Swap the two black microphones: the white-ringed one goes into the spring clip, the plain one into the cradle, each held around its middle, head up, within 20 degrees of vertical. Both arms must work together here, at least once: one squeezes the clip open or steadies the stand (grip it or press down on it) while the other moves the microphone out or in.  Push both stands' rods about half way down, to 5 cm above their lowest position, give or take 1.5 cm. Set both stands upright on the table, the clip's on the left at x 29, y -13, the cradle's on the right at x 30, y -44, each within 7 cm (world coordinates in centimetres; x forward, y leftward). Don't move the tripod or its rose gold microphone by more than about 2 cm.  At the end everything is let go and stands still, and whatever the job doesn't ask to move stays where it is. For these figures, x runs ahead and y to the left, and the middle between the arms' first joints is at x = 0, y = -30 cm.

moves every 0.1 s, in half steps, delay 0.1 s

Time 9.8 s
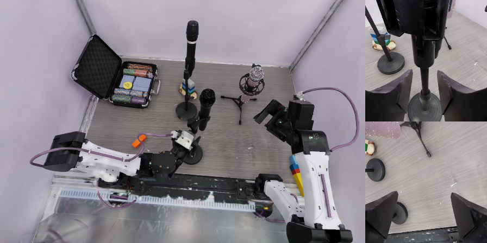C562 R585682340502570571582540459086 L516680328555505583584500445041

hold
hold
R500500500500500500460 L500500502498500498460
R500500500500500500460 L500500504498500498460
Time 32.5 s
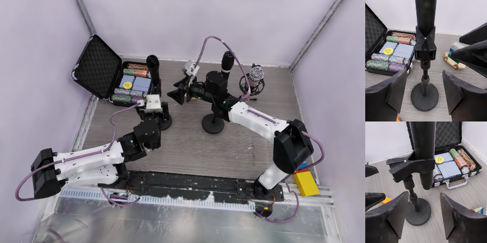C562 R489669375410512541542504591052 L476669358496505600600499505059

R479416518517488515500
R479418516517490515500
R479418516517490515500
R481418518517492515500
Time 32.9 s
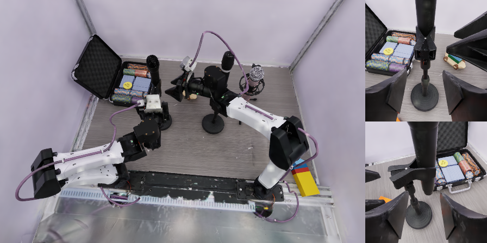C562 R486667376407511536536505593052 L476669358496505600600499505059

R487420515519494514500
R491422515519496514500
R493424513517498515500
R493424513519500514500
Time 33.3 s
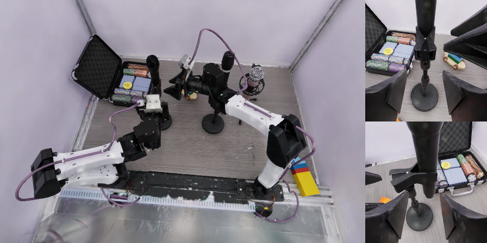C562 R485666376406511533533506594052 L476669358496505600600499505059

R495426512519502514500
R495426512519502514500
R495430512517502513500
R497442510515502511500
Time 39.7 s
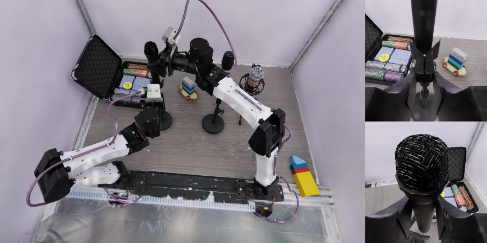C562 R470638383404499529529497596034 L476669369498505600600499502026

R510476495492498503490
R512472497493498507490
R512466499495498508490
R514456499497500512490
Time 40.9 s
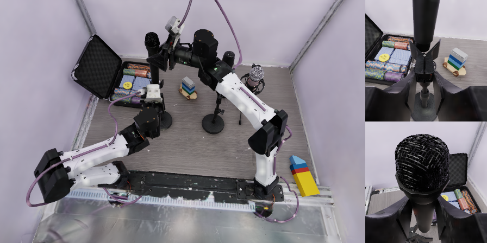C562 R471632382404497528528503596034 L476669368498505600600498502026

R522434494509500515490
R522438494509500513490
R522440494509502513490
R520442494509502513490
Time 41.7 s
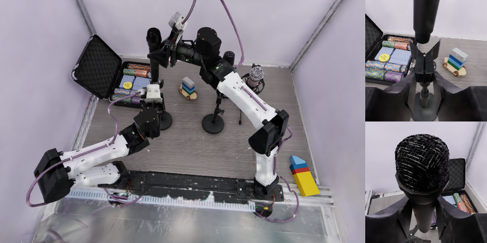C562 R473627383405492529529503596034 L476669368498505600600498502026

R505474490504498504490
R500492494
R496508500
R494520504
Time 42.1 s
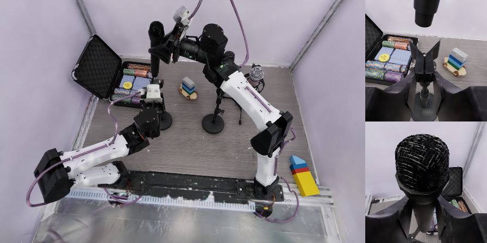C562 R475620382405487528528500596034 L476669368498505600600498502026

R494522504496500496490
R494522504496500496490
R494522504
R494522504
R497522506
R497520506
R497520506
R494520504
R494520504
R496518504
R496514504
R498512504
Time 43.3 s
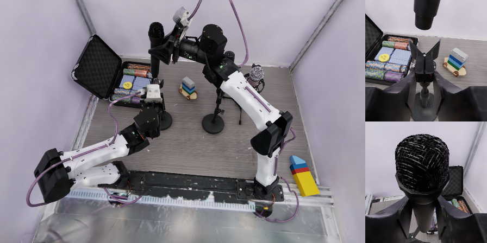C562 R474621382405488528528501596034 L476669368498505600600498502026

R498508502
R498508504
R498504502
hold
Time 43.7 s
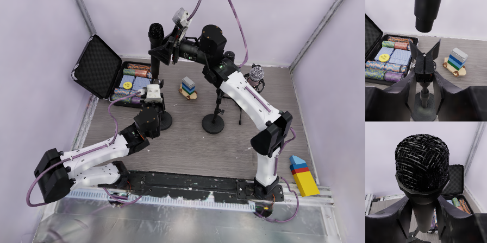C562 R474622382405489528528501596034 L476669368498505600600498502026

R498502502
R520498494496508498490 L500500504500500500540
R543494484492516497490 L501500508500500500540
R568488472487526493490 L501500508500500500540
R595454460492534497490 L502506504498500504513
R599448458492534497490 L504512500495502506510
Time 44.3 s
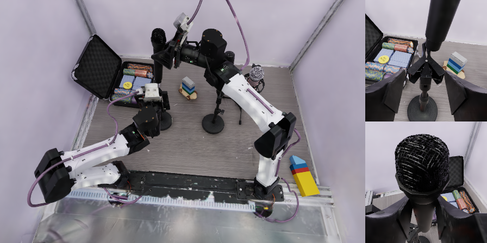C562 R478627380406495533533506594034 L475667369497502600600495504067

R603446461492536497490 L503514486495502508506
R604456467492538497490 L504516474493502509500
R598472476490538495490 L503516464493502511500
R602482476487540493490 L508514447493506511500
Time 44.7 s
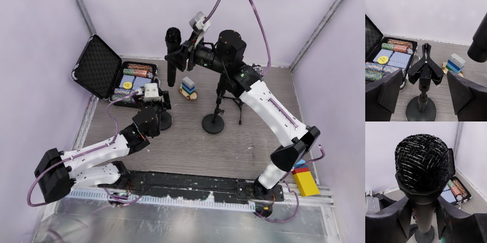C562 R491622374411499546546509588034 L476666368497501600600493503074

R606482475487540493490 L507516437491508513500
R602486476488538495490 L509524435489508517500
R608486473486538495490 L518522450488516521500
R608488471486538495490 L527518466486522523500
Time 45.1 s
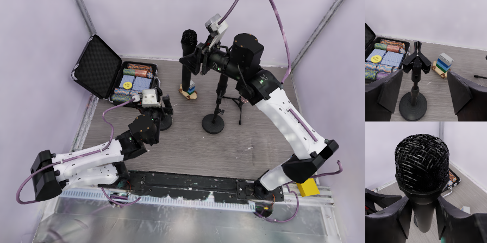C562 R504621370420507559560511580034 L479662360503499600599487497074

R604492473486538495490 L536512477486526525500
R606498473486538495490 L551496484488534521500
R608502473485540493490 L563484485489540517500
R602504476485538493490 L567490486489542515500
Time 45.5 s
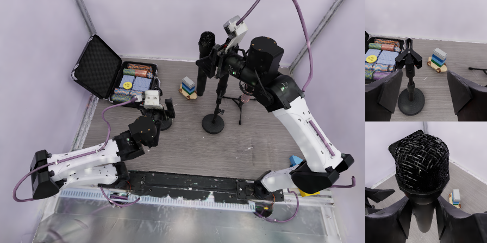C562 R518620366430514570571514569034 L483660357512501599599490488074

R604506475485540493490 L582500493489546517500
R608506475486540495490 L592510500487548517500
R599500478488536495490 L587516505489544517500
R599496478490536497490 L589518509489542515500
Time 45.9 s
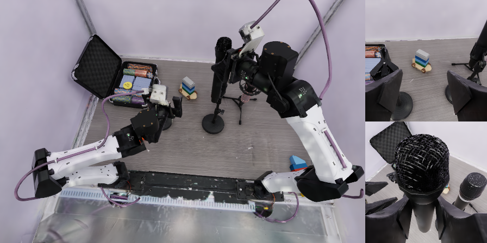C562 R531623363443523579582515555034 L494656358530503596595491471074

R594496476490536497490 L593518512489544513500
R594490476492536497490 L598514516491544511500
R600484474494538497490 L600508520491546509500
R604478471496540498490 L600500520492546505500
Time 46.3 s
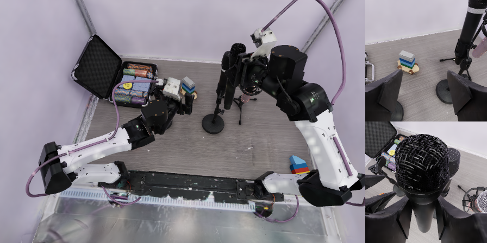C562 R543628361457534584590515541034 L506658362545507589589493456074

R598476472496536498490 L592490517494544500500
R572472476500528500490 L592482519494546498500
R545470482504518502490 L586480517494546500500
R525470486506510503490 L580478518494544500500
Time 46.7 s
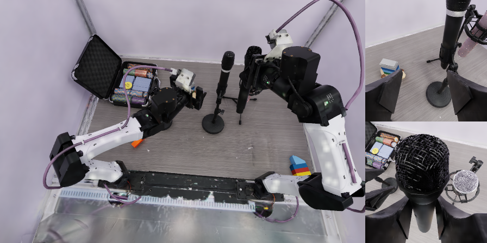C562 R554629359470540587595513527034 L519657367560510580580492441074

R519470488508508505490 L556488503494534500500
R517466489510506505490 L548496498494530502500
R515464491510506505490 L542498497494528504500
R515466491510506505490 L540494503494524504500
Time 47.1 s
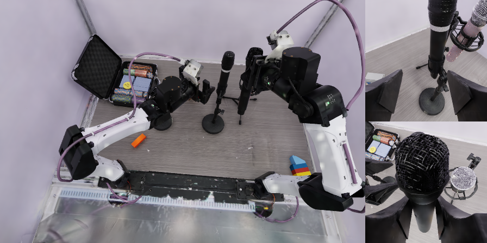C562 R555629358472541587596513525034 L527654370570509570571490430074

R511472493508504505490 L534496503494522504500
R506486498504502502490 L528502498492518505500
R500496502 L524506498493518507500
R497500506 L522508498493516507500
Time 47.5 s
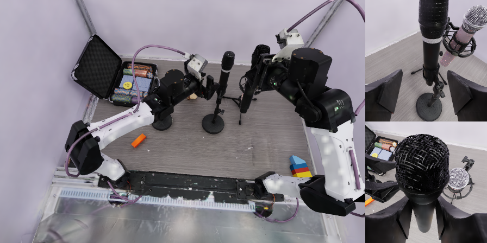C562 R558625357473536589596514523034 L532652372576508565565489425074

R495506506 L520510500491514507500
R495506506 L520512498491514509500
R495506506 L516514495491512509500
R496506504 L509516493491510509500
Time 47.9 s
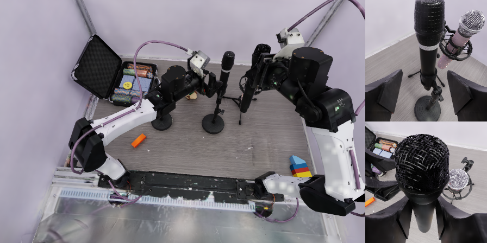C562 R558625357473536589596514523034 L535650374579507561561489422074

L505518492491506509500
L503518492491506509500
L503518494493504509500
L503518494493504509500
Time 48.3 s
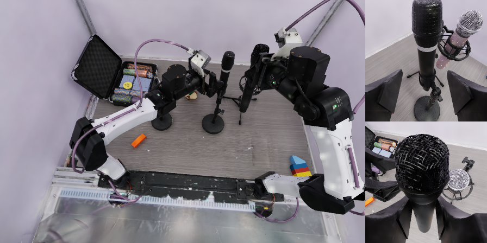C562 R557625358473537589596514523034 L535650373580507560560488421074

L502516494493504509500
L500516496493502507500
L500514496495502506500
L500510498
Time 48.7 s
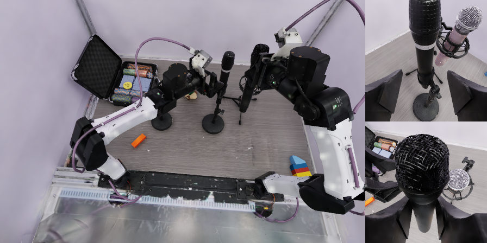C562 R557625358473537589596514523034 L536652373581511558559488420074

L500506500
hold
L500496502
L500494502
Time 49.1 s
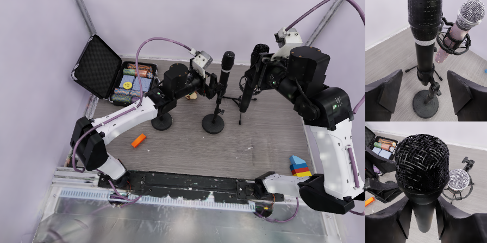C562 R557625358473537589596514523034 L536653372581514558559488420074

L500494502
L500496502
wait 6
L511498507502500498481
L521498516502500498481
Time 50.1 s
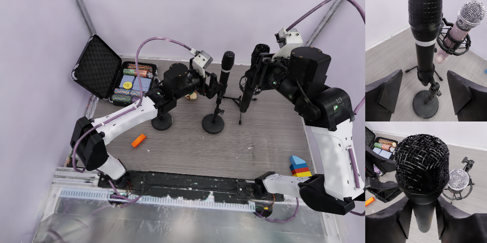C562 R557625357473536589596514523034 L536653373581513558559488420072

L536498525502500498486
L540496529
L540492525
L527490514
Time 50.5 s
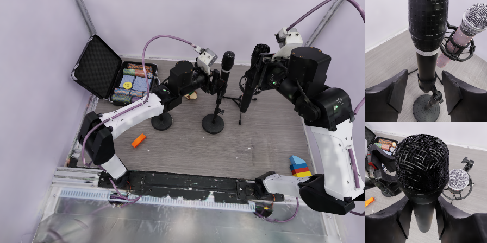C562 R557625357473536589596514523034 L540654377581514558559488420057

L523490508
L520490504
L523490506
L523494506
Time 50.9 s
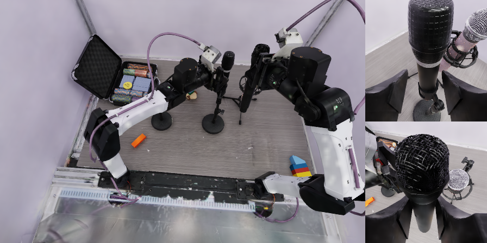C562 R557625357473536589596514523034 L543654380581513558559488420057

L520494504
L520494504
L520492504
L516494501
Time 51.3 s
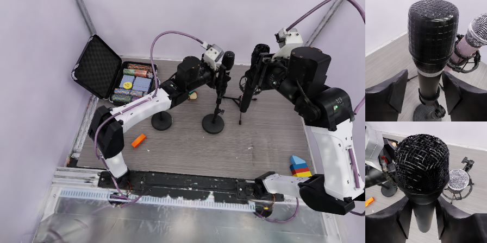C562 R557625357473536589596514523034 L546654382581513558559488420057

L512494497
L507496493
L507494493
L507494493
L507494493
L506494496
L504494496
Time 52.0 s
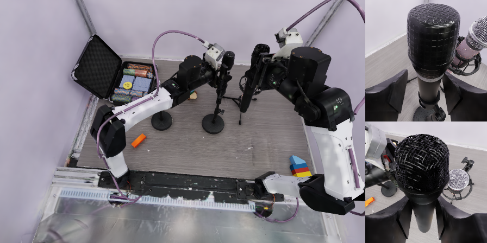C562 R557625357473536589596514523034 L547654382581513558559488420057

L502496500
hold
hold
hold
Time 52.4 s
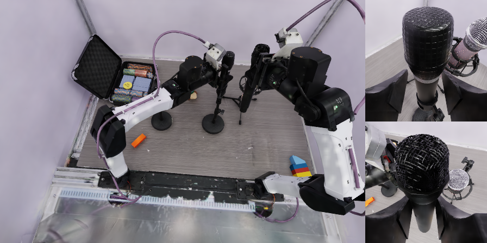C562 R557625357473536589596514523034 L547653382581512558559488420057

hold
hold
L500502498500500502460
L502502496500500502460
L502500496500500500460
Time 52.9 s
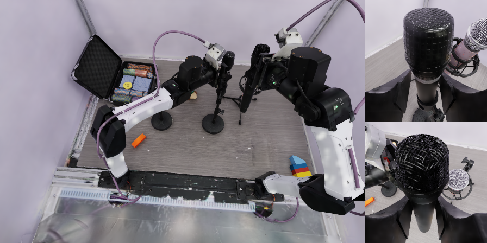C562 R557625357473536589596514523034 L548653382581512558559488420040

L500502498500500500467
L500502498500500500467
L500502498500500500467
L498492500
L498482502
L498464504
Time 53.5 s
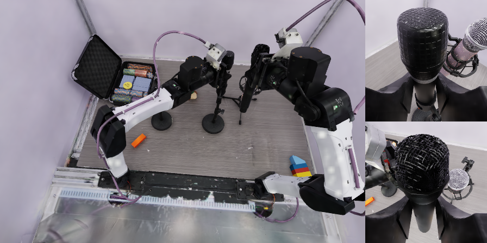C562 R557625357473537589596514523034 L548653382581512558559488420034

L498446504
L498422504
L496400504
L496398496506502500490
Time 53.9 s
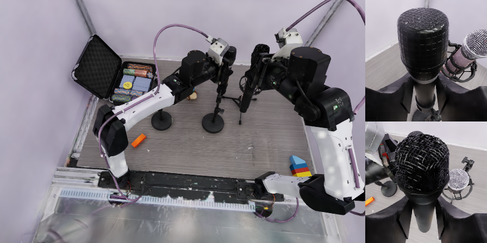C562 R557625357473537589596514523034 L549646383580512559560489421034

L495420492504502504490
L495438486507502511490
L496448480511502515490
L497468482511502517490
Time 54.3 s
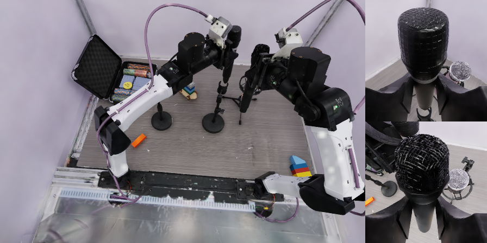C562 R557625357473537589596514523034 L548626383580503559559491420034

R493496515 L469488486507500515490
R486494529 L439508495503500514490
R481492542 L414512499501498512490
R475480556504502502490 L390502499503498508490
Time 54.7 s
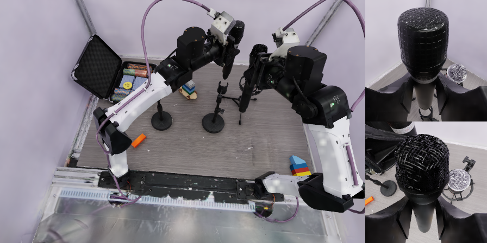C562 R556627360474539588596513523034 L546623382581504559559497420034

R473464562508502505490 L381484494
R473452566513502507490 L386482485504502502490
R482454550513502507490 L420490482504506502490
R484458551510502505490 L426500484502506504490
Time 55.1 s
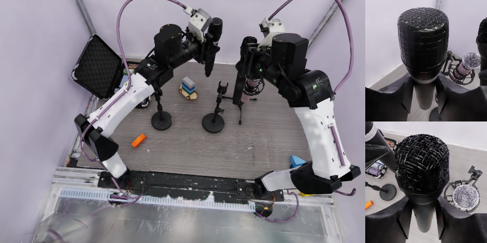C562 R551628370474541588597513523034 L529621384578504563563498422034

R486462555510502505490 L425510488500508504490
R483460568510502505490 L409514491500506504490
R490472553506502503490 L423508488
R490478555506500502490 L426500482502506502490
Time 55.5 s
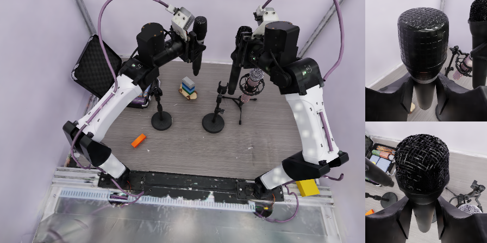C562 R548626379475539589597514522034 L517621386577504563563498423034

R494482555506500502490 L428498478502508502490
R495482561506500502490 L412506485500506502490
R496486548506500502490 L427510486
R497494542504504500490 L430512482498506502490
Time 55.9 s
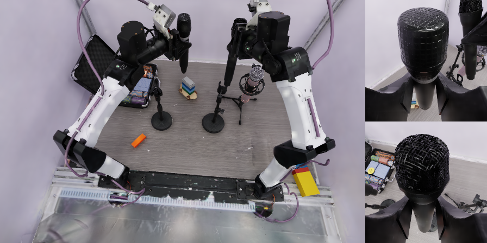C562 R546626389475538589597514521034 L505619387577502564564499423034

R499498536504508500490 L430514480498510502490
R501490540508512499490 L418518485496508502490
R505490534508514499490 L431516486496506502490
R508486523508518497490 L448512478496508502490
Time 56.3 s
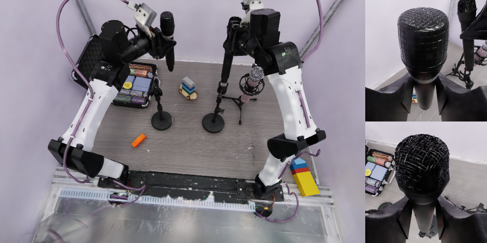C562 R545630395477541588597512520034 L492618388576501565565500424034

R513480511510520497490 L460516475496510500490
R510474501510522497490 L458520479494510500490
R508476495508520497490 L460520481494508500490
R508478495508518499490 L470516480494508500490
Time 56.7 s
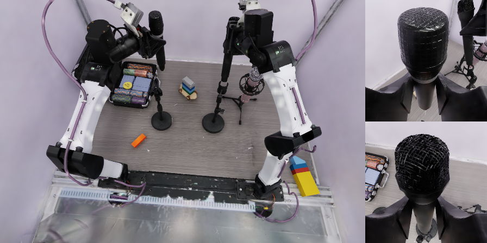C562 R546632398484541590599509514034 L485618388576501565565501424034

R510482497506516500490 L478514480494508500490
R510486497504516502490 L480514480494506500490
R508488495504514502490 L480514482494504500490
R506490496504514502490 L480514482494504498490
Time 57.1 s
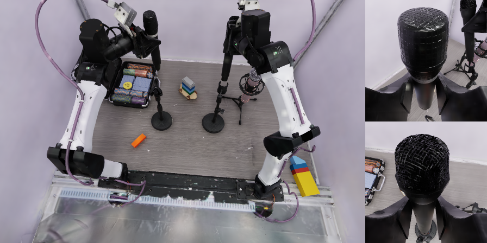C562 R546631398489540591599507509034 L481618388577501564564501423034

R504492496504514500490 L478514482494504498490
R504492496502512500490 L482514481494504498490
R504492498502510502490 L491516483494504498490
R504492498502508502490 L497516482494504500490
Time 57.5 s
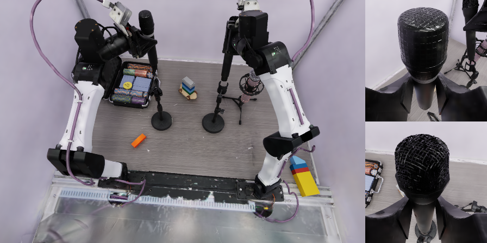C562 R546631397492539592600506506034 L478618388577500564564501423034

R506490498502508502490 L499516482494504500490
R506490496502506502490 L497516484494502500490
R504490496502506502490 L497516484494502500490
R502492496 L497514486
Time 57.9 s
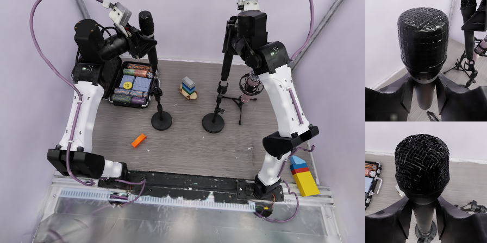C562 R547631398494539592600506504034 L478618387578501563563501422034

R502494496 L497512492
L498512498
L500514502
L500512502
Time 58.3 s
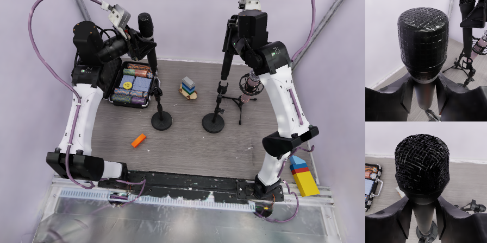C562 R547630397496538592600506502034 L478618385578501562562500422034

L500506502
hold
hold
hold
